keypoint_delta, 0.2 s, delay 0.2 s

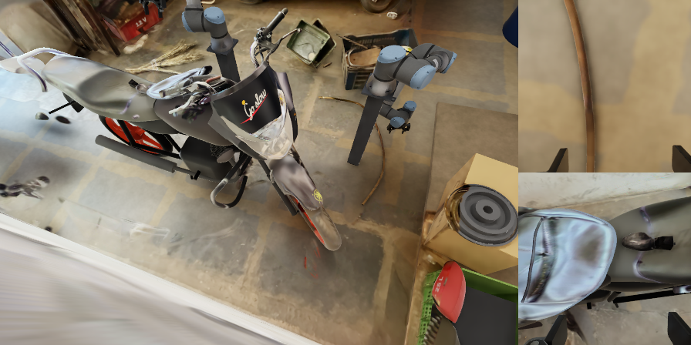R -622 773 1332, -23 88 -43, -88 1 48, 87. L 819 1805 1244, 0 100 1, 99 0 -13, 88. Camera 2006, -11 88 47, 99 12 0

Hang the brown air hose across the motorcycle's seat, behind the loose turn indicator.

L462624508501500503499500492
